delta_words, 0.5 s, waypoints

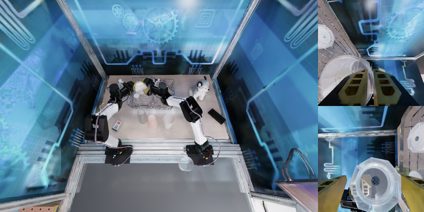R -131 731 624, -90 -5 44, -5 100 1, 92. L -185 697 610, 62 9 78, 9 -99 4, 8. Camera 953, 0 86 51, 100 0 0

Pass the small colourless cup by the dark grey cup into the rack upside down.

R down 1 near 1 tipaway 0 close 61 L up 2 tipaway 0 close 8
